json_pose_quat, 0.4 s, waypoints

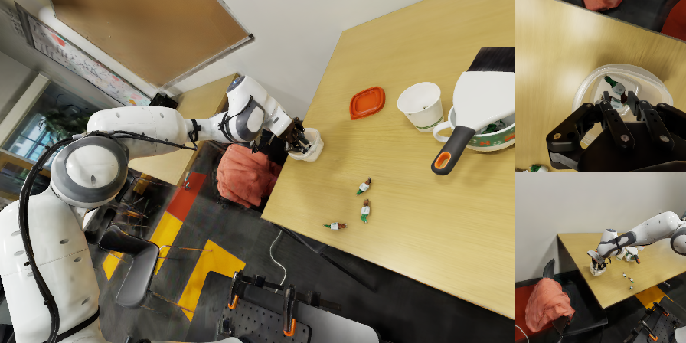R 677 -15 39, 0 0 -100, 100 2 0, 33. Camera 214 -519 636, 38 71 -59, 25 -69 -67
{"arm": {"position": [0.677, -0.015, 0.039], "rotation": [0.001, -0.698, -0.716, -0.001], "gripper": 0.033}}

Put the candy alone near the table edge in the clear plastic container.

{"arm": {"position": [0.671, -0.018, 0.096], "rotation": [0.001, -0.698, -0.716, 0.000]}}
